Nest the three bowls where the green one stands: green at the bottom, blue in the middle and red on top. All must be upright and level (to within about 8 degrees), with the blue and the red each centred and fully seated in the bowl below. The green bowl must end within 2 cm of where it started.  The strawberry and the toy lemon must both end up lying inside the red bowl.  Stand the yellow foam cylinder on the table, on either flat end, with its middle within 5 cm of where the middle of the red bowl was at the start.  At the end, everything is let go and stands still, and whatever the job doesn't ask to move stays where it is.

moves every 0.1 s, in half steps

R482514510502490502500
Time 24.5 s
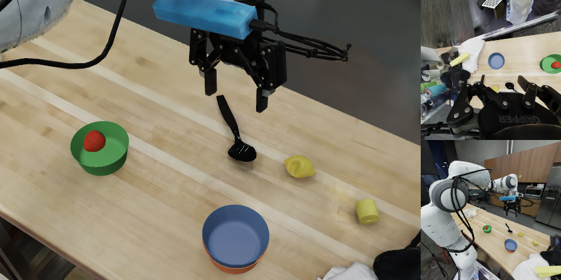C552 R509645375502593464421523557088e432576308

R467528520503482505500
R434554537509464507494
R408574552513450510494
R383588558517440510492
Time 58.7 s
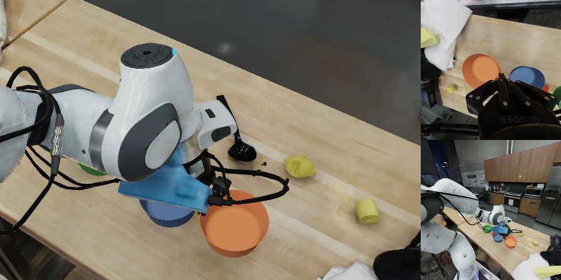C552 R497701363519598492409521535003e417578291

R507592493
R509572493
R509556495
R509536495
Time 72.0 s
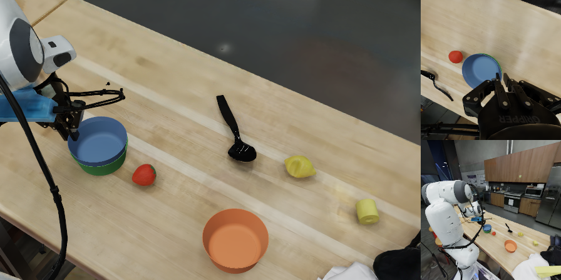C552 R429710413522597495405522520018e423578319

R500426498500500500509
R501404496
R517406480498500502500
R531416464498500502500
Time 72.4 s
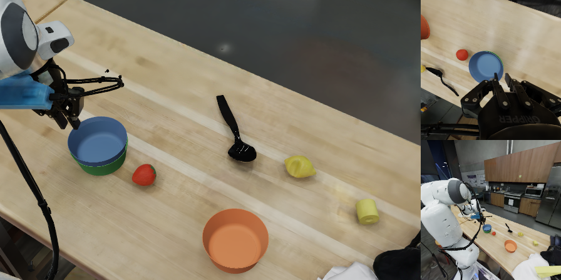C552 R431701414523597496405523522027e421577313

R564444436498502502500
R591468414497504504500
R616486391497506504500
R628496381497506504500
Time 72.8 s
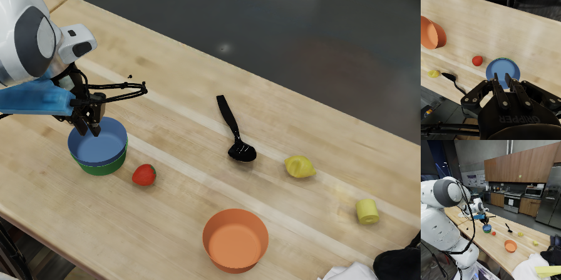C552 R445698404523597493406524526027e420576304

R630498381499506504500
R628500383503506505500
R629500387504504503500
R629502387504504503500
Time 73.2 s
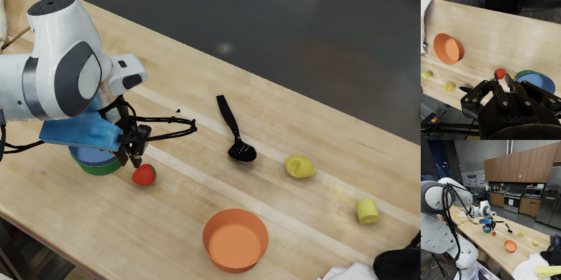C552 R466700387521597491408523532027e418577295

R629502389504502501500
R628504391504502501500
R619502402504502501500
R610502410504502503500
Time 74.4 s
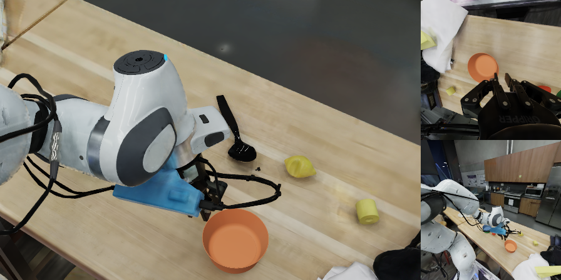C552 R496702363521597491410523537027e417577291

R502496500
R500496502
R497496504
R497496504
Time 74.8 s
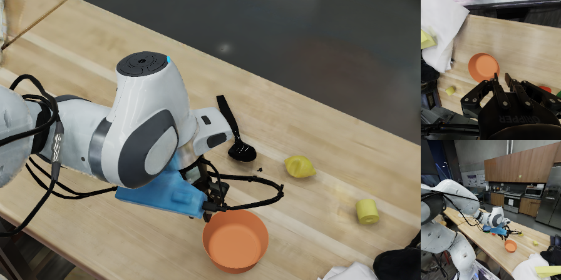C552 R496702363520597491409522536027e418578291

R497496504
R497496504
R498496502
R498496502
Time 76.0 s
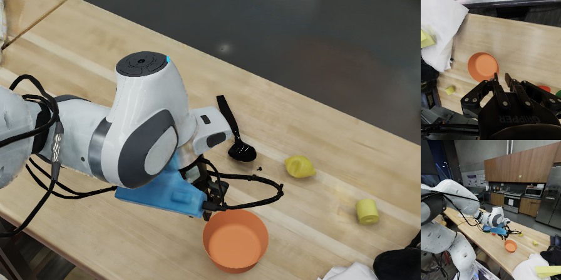C552 R496703363520598492409522536027e418577291

R515568496
R517564494
R517556494
R517542496
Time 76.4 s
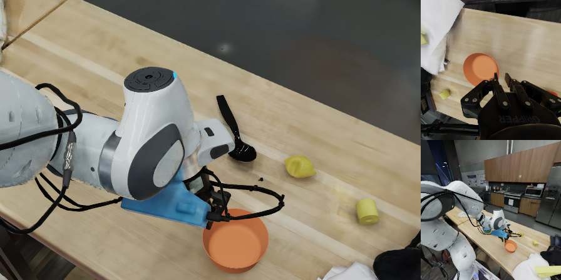C552 R497710363519598491409521535027e423576296

R515532496
R512522498
R512516498
R510512497
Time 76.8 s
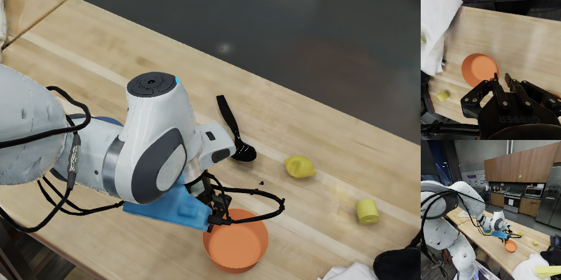C552 R497712363519598491409521535027e425576299

R510512497
R508510497
R504510499
R500506500
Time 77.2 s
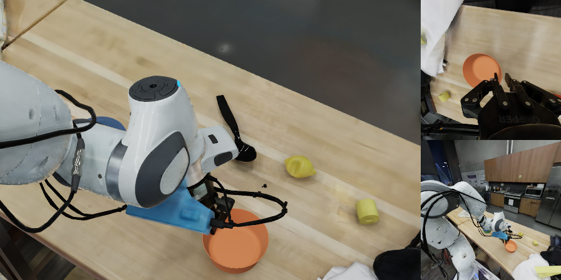C552 R499713362520598491409522536027e426576300

hold
hold
R498496502
hold
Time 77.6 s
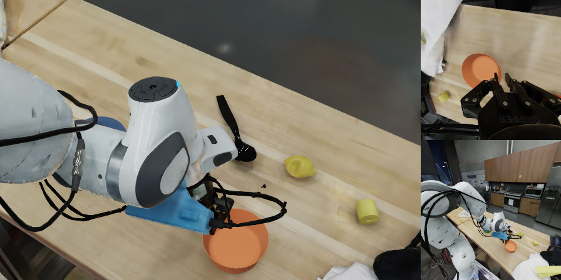C552 R498714362520598491409522536027e426576300

hold
hold
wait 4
R500496500500500500474
R500496500500500500474
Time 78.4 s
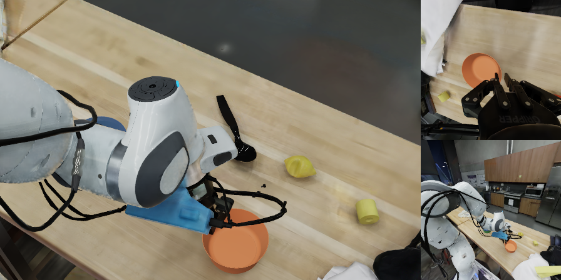C552 R498714363520598491409522536018e426576300

R500496500500500500477
R498498498500500500488
R498498498
hold
R498474498
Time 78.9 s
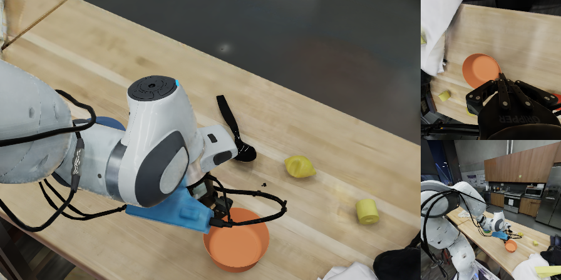C552 R499713363521597492410522536003e425576299

R498446498
R498406500
R495374503
R493380507
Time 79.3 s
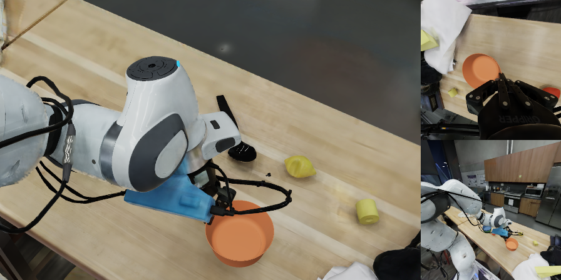C552 R500702362521597490411524538002e419577293

R489398509504496503498
R487438506504494503498
R487472506501494504498
R489494507499494506498
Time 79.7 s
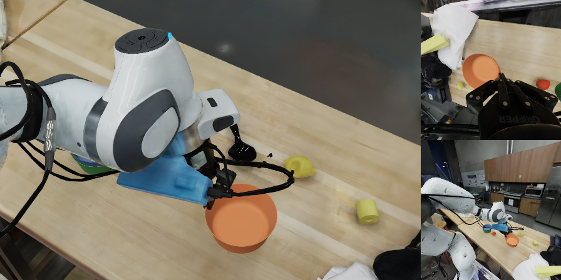C552 R500691361523597491411525538002e413579285

R489504509499496506498
R489504509499496506498
R490504511501496506498
R493504509499496506498
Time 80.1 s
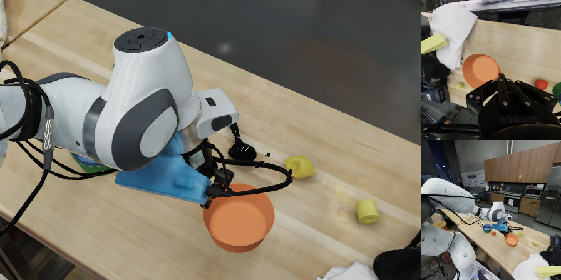C552 R499691362522597491411524538002e413579285

R497502506
R501502504
R506500503
R506500503
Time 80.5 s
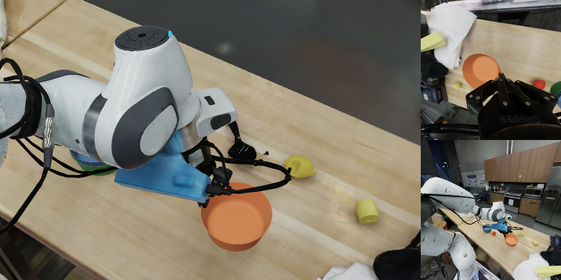C552 R498691362521597491410523536002e413579285

R506502501
hold
hold
hold
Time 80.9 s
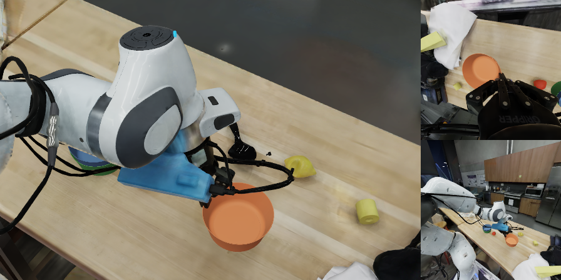C552 R499691362520598491410522537002e414579286

hold
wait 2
R480498515
R459498531
R421498558
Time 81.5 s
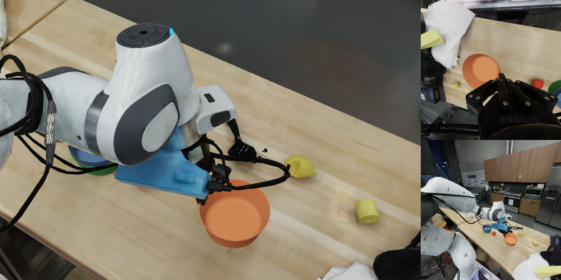C552 R496692365519598492409521535002e415579285

R392498580
R370496595
R360496602
R358498605501506496498
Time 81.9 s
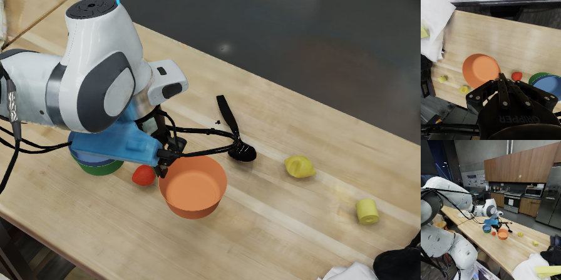C552 R476691380520598493408521534002e415579286

R360500605498506498498
R362504608498506498498
R363506610498508500498
R363508612496508499498
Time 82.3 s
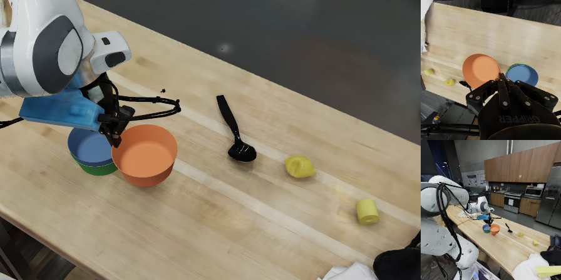C552 R454690396521598494408521534002e417577293

R363508612496508499498
R372516605496508499498
R383524599496508499498
R417542573496508499498
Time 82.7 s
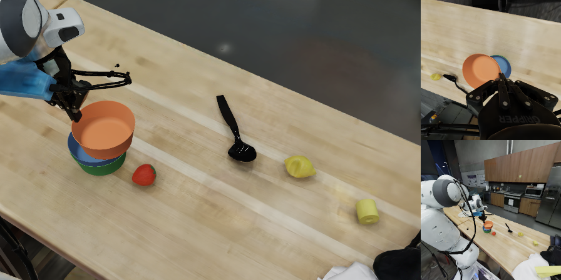C552 R434691410520598493408521534002e419576305

R446556551496508499498
R480566529496506497498
R497570518501506496498
R504564513503506496498
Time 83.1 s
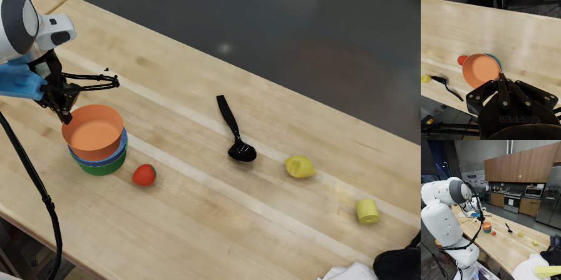C552 R429700414519598490408521534002e422577316

R505556509505504497498
R505540505505504495498
R508528503505504495498
R508516501505504495498
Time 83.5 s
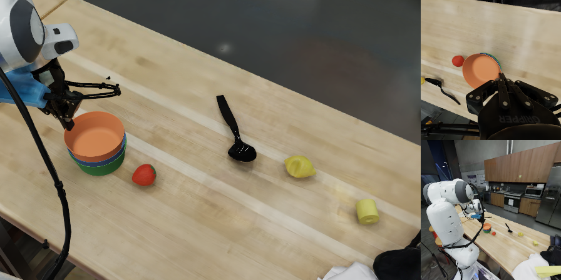C552 R429705415519598489409521534002e424578321

R508510501505504495498
R508506501505504495498
R508506501505504495498
R508506501505504495498
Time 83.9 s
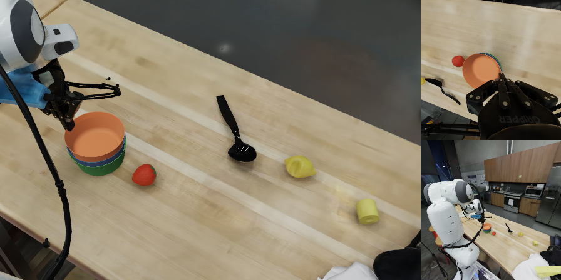C552 R429705415519598490409521535002e424578321

R506506499505502497498
R504506499
R505504497
R505504497
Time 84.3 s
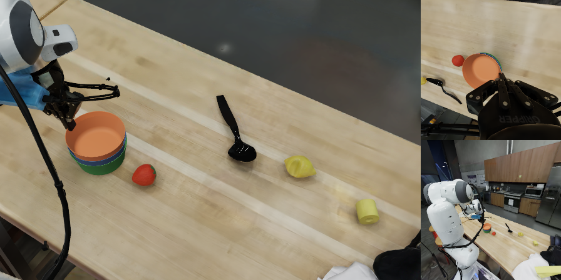C552 R429706416520597491410522536002e424578321

R505504497
R503504496
R503504494
R503504494
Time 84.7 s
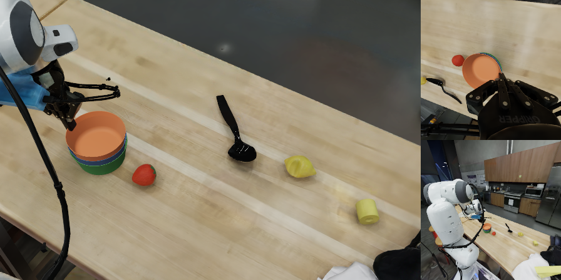C552 R429706416520598492410522536002e424578321

R503504494
R503504494
R503504494
R503504494
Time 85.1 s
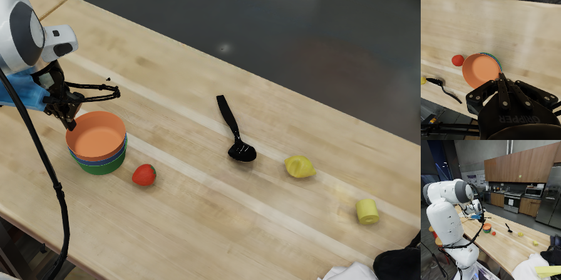C552 R429706416520598492410522536002e424578320

R503502494498500500524
R503502494498500500524
R503476496498500500521
R498444502500500500511
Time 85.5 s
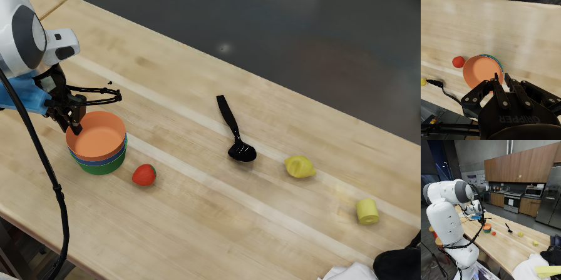C552 R430707415521597491410522537026e424578320

R499416506
R500396502
R521402497497488504500
R540418491495478505500
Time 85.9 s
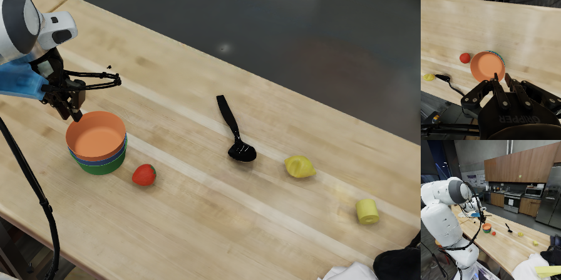C552 R433697416522597493409523536027e422577315

R585448484495464509508
R620474477492454511508
R650494471492446515511
R661506472494440515505
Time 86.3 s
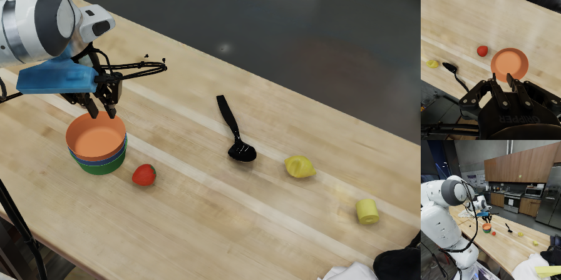C552 R452694413520598494403521514038e423576310

R665510475496436516509
R665510479498434516505
R662510484498434516510
R663514489498432516506
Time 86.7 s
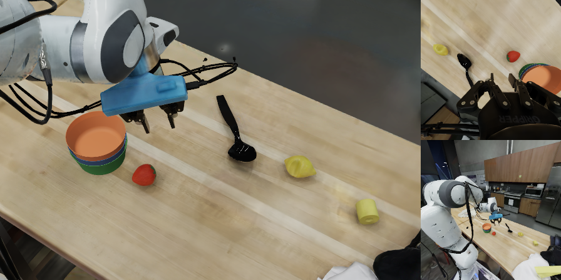C552 R479696407516599498403516483049e429576311

R664516495496432516510
R669518502496432516505
R675518506496434516509
R678518509498434516505
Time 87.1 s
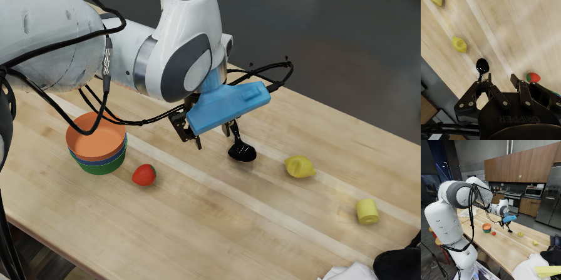C552 R504699402510599500412509452059e437578317

R682520512498432516510
R684520512496432516505
R672520510496436514508
R660518512496440516500
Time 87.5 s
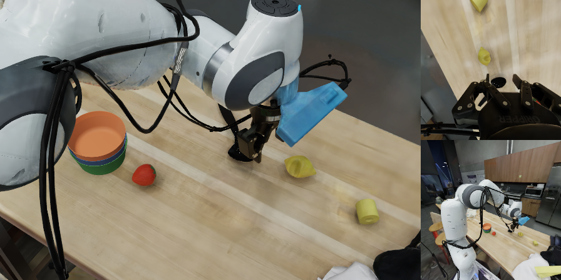C552 R531703398506600501431505428069e448583327

R625514518496450514506
R594508523496460512500
R555502528499474510500
R524494530501484508500
